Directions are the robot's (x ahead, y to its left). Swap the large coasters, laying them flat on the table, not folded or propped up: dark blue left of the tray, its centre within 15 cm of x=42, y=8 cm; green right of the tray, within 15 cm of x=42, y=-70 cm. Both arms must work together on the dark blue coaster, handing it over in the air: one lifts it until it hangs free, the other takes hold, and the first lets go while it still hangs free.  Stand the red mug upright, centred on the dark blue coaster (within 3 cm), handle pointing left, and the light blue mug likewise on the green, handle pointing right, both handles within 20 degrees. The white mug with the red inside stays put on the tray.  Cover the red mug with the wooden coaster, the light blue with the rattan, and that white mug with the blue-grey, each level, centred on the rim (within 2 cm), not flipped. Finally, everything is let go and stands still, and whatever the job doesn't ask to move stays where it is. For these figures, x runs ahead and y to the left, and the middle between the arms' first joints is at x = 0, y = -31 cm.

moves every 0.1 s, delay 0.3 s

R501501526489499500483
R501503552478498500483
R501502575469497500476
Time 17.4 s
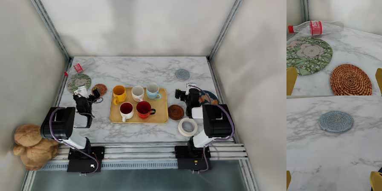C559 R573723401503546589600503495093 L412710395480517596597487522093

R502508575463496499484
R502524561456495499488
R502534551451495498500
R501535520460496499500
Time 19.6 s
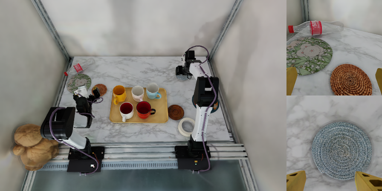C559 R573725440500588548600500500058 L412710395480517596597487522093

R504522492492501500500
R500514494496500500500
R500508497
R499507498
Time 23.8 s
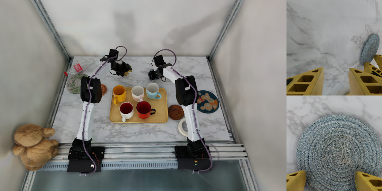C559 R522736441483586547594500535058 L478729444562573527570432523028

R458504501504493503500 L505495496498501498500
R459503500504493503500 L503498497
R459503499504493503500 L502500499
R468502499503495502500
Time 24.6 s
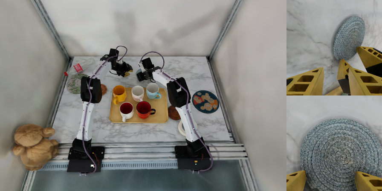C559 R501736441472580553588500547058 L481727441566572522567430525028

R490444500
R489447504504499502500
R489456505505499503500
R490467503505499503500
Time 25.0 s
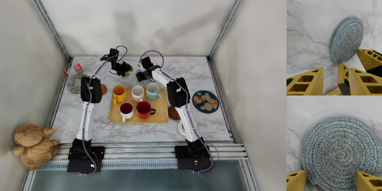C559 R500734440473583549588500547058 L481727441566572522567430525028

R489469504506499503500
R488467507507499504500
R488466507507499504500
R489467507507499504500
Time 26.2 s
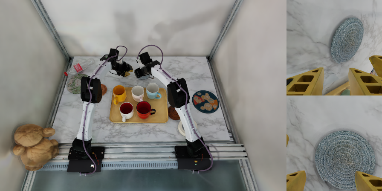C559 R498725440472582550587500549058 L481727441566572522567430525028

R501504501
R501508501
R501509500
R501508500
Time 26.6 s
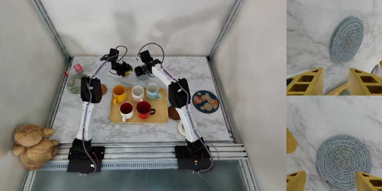C559 R497720441471580552587500548058 L481727441566572522567431525028

R501506500
R500503501
R500502501
R500503500
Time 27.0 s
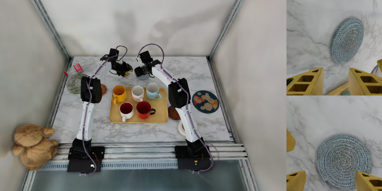C559 R497722441471580552587500549058 L481727441566572523567431525028

R500503501
R500503500
R501503500
R500503500
R500502500
R500503500
R500502500
R513506509499501502482
R526509517498502504482
R536512524498503506473
R544516528498504507482
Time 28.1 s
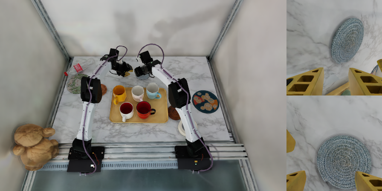C559 R497722441470580552587501549053 L481727441566572523567431525028

R543520528497503507476 L514501502
R536525525496501507485 L529501504
R520533516496499505485 L529510503
R507534509497498504494 L522524497
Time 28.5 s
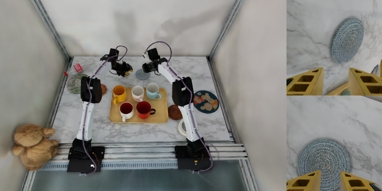C559 R509720448468578554590507544018 L481726441566572523567431525028

R494530502499497503500 L507532494495500501500
R489530499499497502500 L497531498496499501500
R491532497498497500500 L494529498496498501500
R491532496498498500500 L494529497496499501500
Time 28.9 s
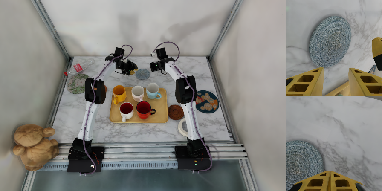C559 R518726454465577553591513540000 L490725442567570524567429521028

R492530495497498499500 L493527497496499501500
R492528495497498499500 L493524497496499501500
R493525496497498499500 L493524497496499501500
R494525496497498499500 L493525496496499502500
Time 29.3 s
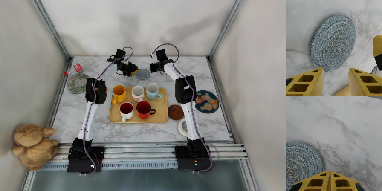C559 R517729455464576554590513541000 L491728442567570524567429521028

R495526495497498499500 L493526496495499502500
R495527495497498499500 L493526496495499502500
R495527494496498499500 L493525496495499502500
R495527494496498499500 L493524496496499501500
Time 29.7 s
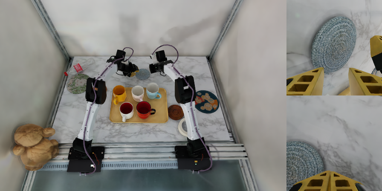C559 R517731455464576554590513542000 L491729443567570524567428521028

R495526494496498499500 L493521496496499501500
R495525494496498499500 L493520496496499501500
R495525494496498499500 L494517496496499501500
R495524494496498499500 L493517496496499501500
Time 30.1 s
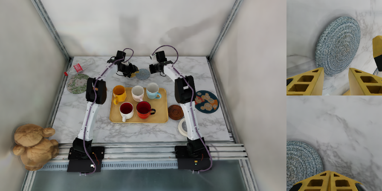C559 R517732455464575555590513542000 L491732442567570524567429521028

R495524494496499499500 L493517496496499501500
R495523494496499499500 L494515496496499501500
R496521494497499499500 L495511498
R497514495 L496507500
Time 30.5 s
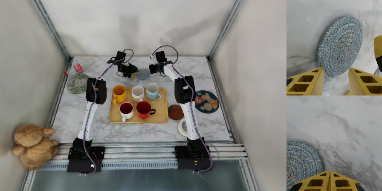C559 R517732455463576554590513542000 L491733442567570524567429522028

R499505498 L497504500
R500502499 L498503500
R500502499 L499503499
R500502499 L499503499
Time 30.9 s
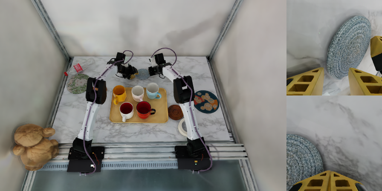C559 R515737454463577552590514542000 L490735442567571522567430524028

R500502499 L499503499
R500502499 L500503499
R500502499 L500503499
R500502499 L500503499
R500502499 L499503499
R501502499 L500503499
R500502499 L500503499
R500502499 L500503499
R501502499 L500504499
R501502499 L500505499
R501502499 L500505499
R500502499 L500505499
R501502499 L500505499
R500502499 L500505499
R500502499 L500505499
R501502499 L499505499
R501502499 L499505499
L499505499
R500502499 L499505499
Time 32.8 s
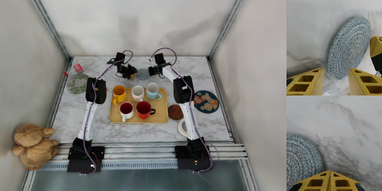C559 R515737454463577553590514542000 L490735442567571523567429524027

L499505498
L499505499
L499505498
L499504498
L499504498
R499500498 L500503497
R498499498 L500502497
R493499497 L500502498
R489499495 L500502497
R486499494 L500502498
R485499493 L500502497
R482499492 L500502497
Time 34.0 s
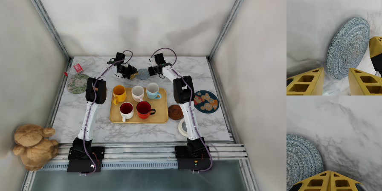C559 R515737454463577553589514543000 L490735442567570523566429523027

R479499491 L500502498
R480499490 L500502498
R480499490498498502500 L500502497
R483499491498498502500 L500500498500500500500
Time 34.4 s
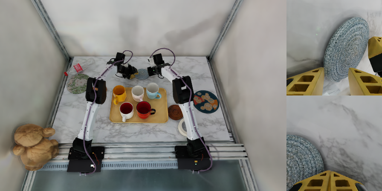C559 R514737454465577554590511542000 L490735442567570523566429523027

R491499494498499502500 L500499498500500498500
R498499497497501502500 L500498498501500497500
R500499497497501502500 L501496498501500496500
R500499497498501502500 L501495498502500496500
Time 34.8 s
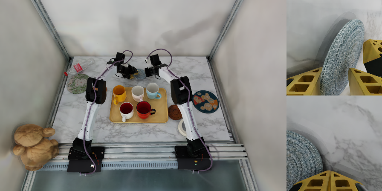C559 R509737452464577553589511544000 L490735442568570523566428523027

R500499497 L501494498502500496500
R500499498 L501493498502500496500
R501499498 L502492498502500496500
R501499498 L502492498502500496500
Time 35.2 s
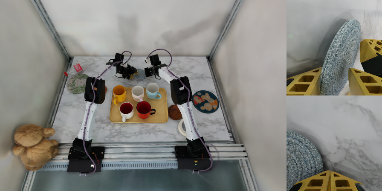C559 R508737452464577553589513543000 L490735442571566524562425522027

R501499498 L502491498502500496500
R506491500 L503490498502500496500
R511482502 L503489498502500496500
R519467500 L503488498502500495500
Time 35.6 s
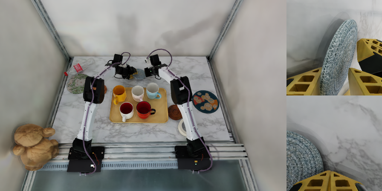C559 R508737452463577553589514543000 L490734442574562525559422521027

R527452497 L503487498502500495500
R534437495 L503486498502500495500
R540422496505500498500 L503485497502501495500
R529424504509500499500 L503484497502501495500
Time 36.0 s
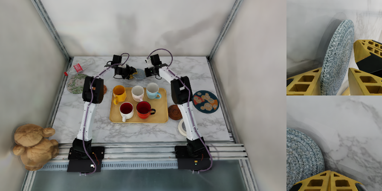C559 R509737450462578549589516543000 L490734442577558526555419520027

R516432509512499500500 L504482497502501494500
R506446511513498500500 L504481497502500493500
R501456511512498500500 L504480497503500493500
R500456513513498500500 L504478498503500493500
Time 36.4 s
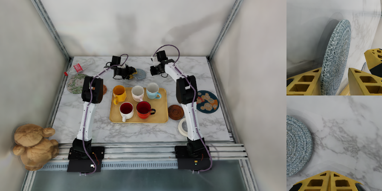C559 R519730446464583543590518539000 L490733443580554527551416519027

R500455514514498500500 L504477498503501493500
R501456514513499500500 L504478498502501495500
R501461514512499501500 L504478497502501496500
R501473512509500500500 L504479497501501497473
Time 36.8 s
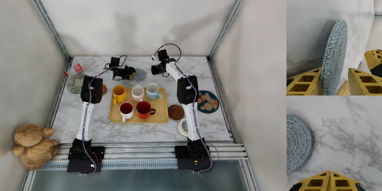C559 R520728445464583543590518540000 L489733443582549529545413517027

R501487511506501500500 L504479496501501498473
R501497508503501500500 L505474499502501498490
R502502505 L501486497498499501495
R502503504 L500487497498499502500
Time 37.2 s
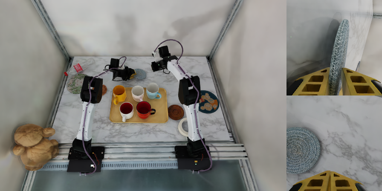C559 R520718447462579549589515543000 L490732443585545529542411515008

R501504503 L499487498498499502500
R500504502 L498484497498499500496
R500506500 L498481498499499499496
R500507499 L498478499501500497496
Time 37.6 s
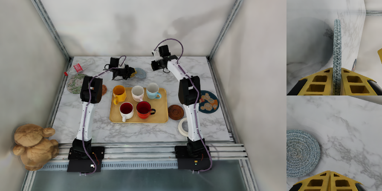C559 R519716448462577551589515544000 L490730443586542529540409513005

R500508499 L500475499503501495496
R500508499 L500468499505501492496
R501508499 L498461500507501490496
R501508499 L497455501508502488496
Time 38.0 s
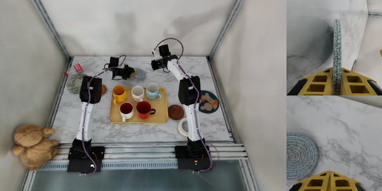C559 R519715449462577552589514544000 L490729442584545529541411517005

R500508499 L497447504511503486496
R500507499 L499448506513503487496
R500507499 L502448507514504489496
R500507499 L504448508516505490496
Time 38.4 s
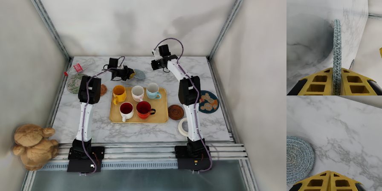C559 R519715449462577552589514544000 L488729439584545529539411524005

R500507499 L505448508516506491496
R500505499 L505448508517506491496
R500502499 L505448508517506491496
L506449508516506491496
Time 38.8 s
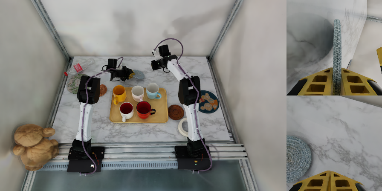C559 R519716449462577552589514544000 L487729439585544530536411527005

L506455507515505492496
L506467506512504494496
L505480505509503496496
L503491504506502498496
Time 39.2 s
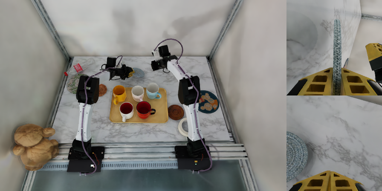C559 R519717449463577551589514543000 L487723440587539531534408522005

L502496504503501499496
L501499504
L500502503
L499506501
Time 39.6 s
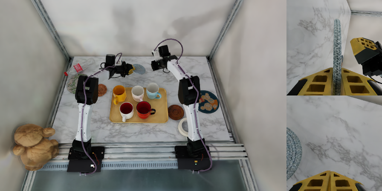C559 R519717449463577551589514543000 L488716441589533530530406513005

L499508500
L499508500
L499508500
L499508500
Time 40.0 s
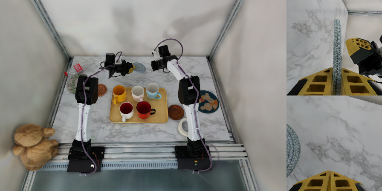C559 R519717449463577551589514543000 L489714441590531531529405511005

L499508500
L499508500
R516494477495504498514 L495486490
R532488455489508497509 L490465480499499500496
R546482434485511495513 L486446468
R553462430487513496505 L483427460
R553458429488514497512 L481425451502500499496
R551470425486514497509 L480439441
R549487419482514497512 L482471440497501499496
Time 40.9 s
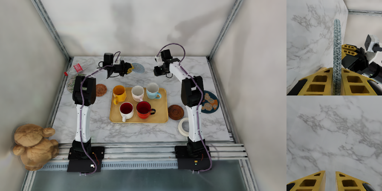C559 R528721435469586541592516536013 L486708437589532531530405513005

R548498414480513497508 L485492447496501500496
R546505412479513497508 L488503454496501500496
R543508412480513498505 L489503457
R540513413480513499505 L489497457
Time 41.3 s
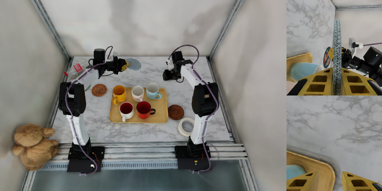C559 R543713415476591533596517522029 L480687423589529534528404509005

R538519413480513500500 L489491456503502499496
R531517425483511500500 L489489456504502498496
R523513437485509501500 L489491457504502498496
R517509448488507501500 L486493447504502498496
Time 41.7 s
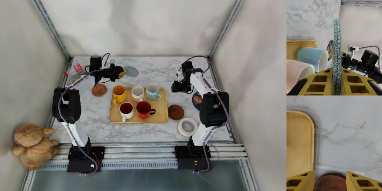C559 R558718391481597518598518506037 L476690411589532533528405515005

R516508450489506501500 L483494435504502499496
R510504460491504501500 L482497426505502499496
R503499471494502501500 L483499423504502498496
R499496481496499501500 L489512436502503498496
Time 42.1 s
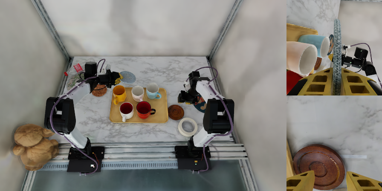C559 R567724375483598507598517493037 L471689398589531533527405515005

R498496483497499501500 L494524449499503499496
R498496483497499501500 L498531460497503499496
R497496483497499501500 L499532464498502500496
R497496485497499501500 L499523472
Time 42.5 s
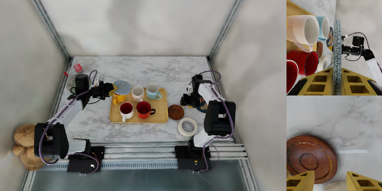C559 R569725371483599504598517488037 L466687378589527536525404509005

R498498490497499501500 L500514480504502499496
R499500494 L501511485505502499496
R499501497 L501512485504502499496
R499501499 L501513485503502499496
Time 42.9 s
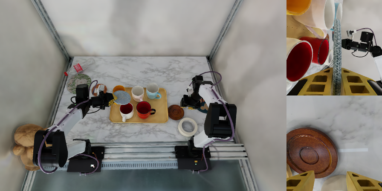C559 R569724368483599503598517488037 L465697369590529534526404514005

L501512485504502499496
L501512485503501499496
L501513484503501499496
L502512485503501499496
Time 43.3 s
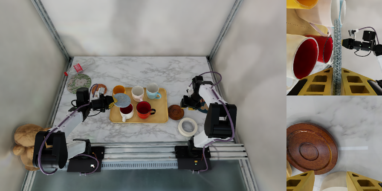C559 R569724366483599501598517489037 L465701366590529534525404513005

L502513485503501499496
L502509488
L502505490
L502501492
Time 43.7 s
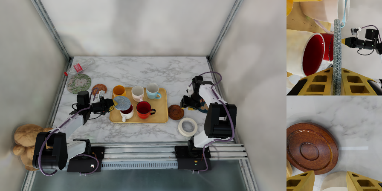C559 R569724366482598501598518489037 L465704364590528534525404512005

L502502492
L502503491
L502503491
L502503493
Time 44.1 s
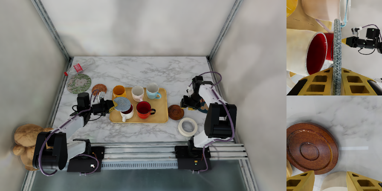C559 R569724366482598501598518489037 L465705363590527535525404511005

L501501496
L501501498
L501500498
hold
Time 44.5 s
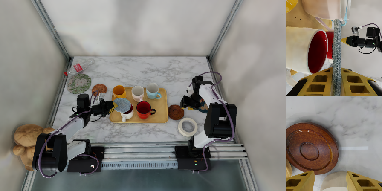C559 R569724366482598501598518489037 L465706362590527535525404510005

hold
hold
hold
hold
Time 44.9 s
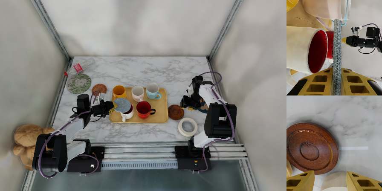C559 R569724366482598501598518489037 L465706361590527535525404510005

R496511498 L502502499
R493522496 L503504500500501499496
R492528497 L504505500501500498496
R491526503 L504506501501500497496
R494519509505501500500 L505506502
R496513512506502500500 L505504504501500497496
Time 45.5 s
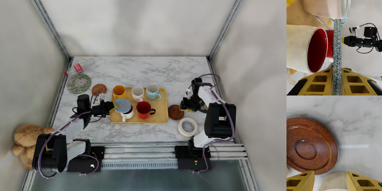C559 R568728363482598498598517489037 L465706361590526534524403509005

R498509512505502500500 L505503505502499497496
R498507511504502500500 L504505504502499497496
R497507509503502500500 L504505504502499498496
R497507507503502500500 L503504506502499498496
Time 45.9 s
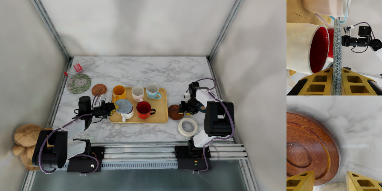C559 R567735362482598498598517490037 L467708360591523534521403509005

R497507506503502500500 L502505506
R497507506 L501507505
R498505506 L500506504
R498505505 L500503504
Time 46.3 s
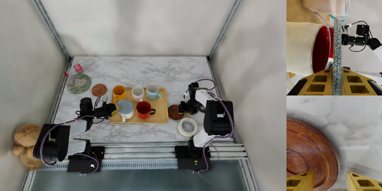C559 R567737363482598499598517490037 L468710360592520533519402509005

R499505504 L500502504501498500529
R499505504 L500503504500498501529
R499505504 L499504503499498501521
R499505504 L499505504
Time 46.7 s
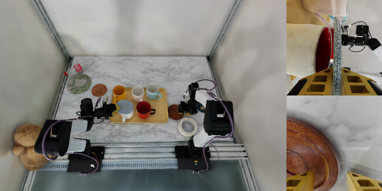C559 R566737363482598500598518490037 L468711360592519534518402507008

R499505504 L499505504
R499505504 L499504504
R499505504 L499503503499498501534
R499505504 L499503503499498501534
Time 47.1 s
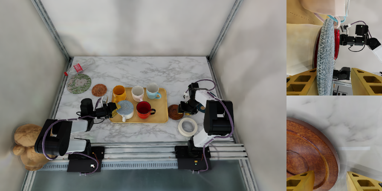C559 R566737363482598500598518490037 L469711360592519533517402507033

R499505504 L498507501496498501518
R499505504 L499506499496499501500
R499505504 L500503498
R499505504 L500501498
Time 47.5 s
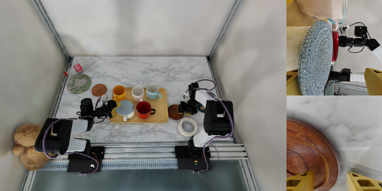C559 R566737363482598500598518490037 L468710362592518535517402505066

R499505504
R499505504 L500498499
R499505504 L500498499
R499504504 L500497499
